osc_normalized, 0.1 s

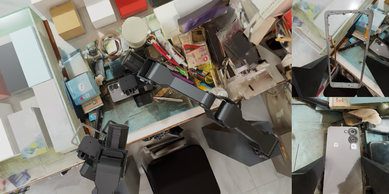R 400 90 27, -1 52 -85, 100 -1 -2, 69. L 240 251 215, 33 29 -90, 63 -78 -3, 71. Camera 265 73 1220, 6 -3 -100, -37 -93 0

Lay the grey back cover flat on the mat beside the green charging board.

[0.010, -0.004, -0.007, 0.000, 0.000, 0.000, -0.51, 0.000, 0.000, 0.000, 0.000, 0.000, 0.000, -0.47]
